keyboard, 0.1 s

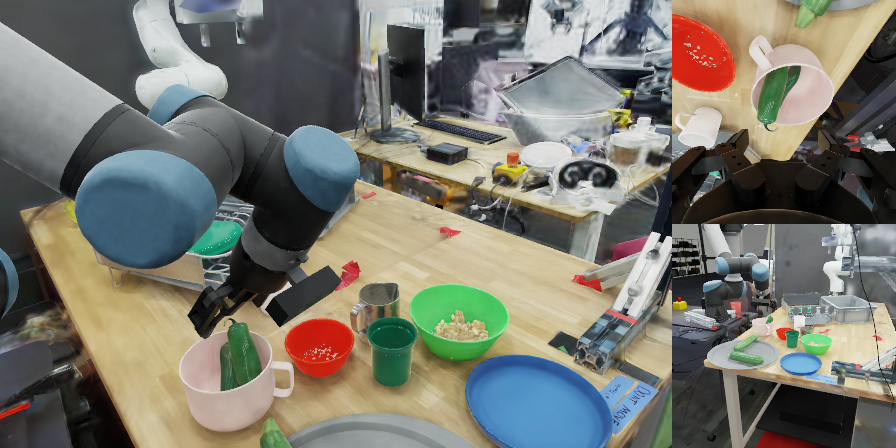R -160 365 509, -49 81 31, -61 -7 -79, 85. Camera 521, -2 42 90, 100 5 0

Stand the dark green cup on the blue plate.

> d28 f8 w2 k2 q2 l4
